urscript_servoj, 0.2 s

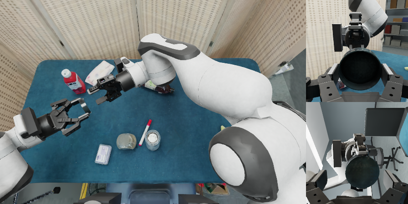R joints -4 35 31 -102 70 94 -86, 449 207 302, -54 84 0, -1 0 -100, 85. L joints -1 -15 39 -159 -80 100 101, 409 251 291, 55 -83 -8, -83 -56 0, 60. Camera 193 -20 870, 39 1 -92, 2 -100 0
servoj([-0.0743, 0.6179, 0.5462, -1.7800, 1.2178, 1.6321, -1.4951]) # right
rq_move(1) # right
servoj([-0.0165, -0.2593, 0.6721, -2.7788, -1.3980, 1.7504, 1.7650]) # left
rq_move(76) # left

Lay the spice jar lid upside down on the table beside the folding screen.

servoj([-0.1114, 0.6374, 0.5190, -1.7307, 1.1609, 1.5586, -1.4744]) # right
servoj([0.0666, -0.3683, 0.6420, -2.7672, -1.2164, 1.8722, 1.6272]) # left
rq_move(196) # left
